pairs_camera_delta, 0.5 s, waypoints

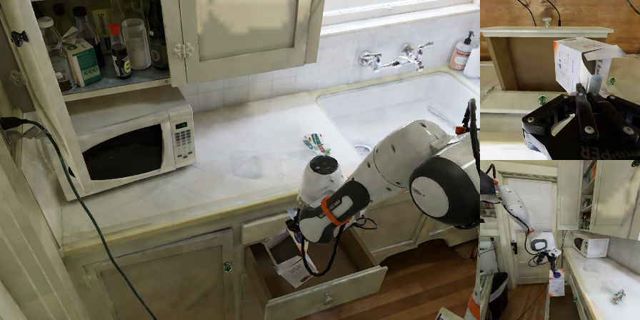R 193 222 1314, -3 62 79, -95 23 -22, 4. Camera 1075, 0 -74 -68

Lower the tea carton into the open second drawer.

position x=-8 y=-5 z=+26 rotation rx=+2.3 ry=-0.6 rz=-0.1 grip=-4
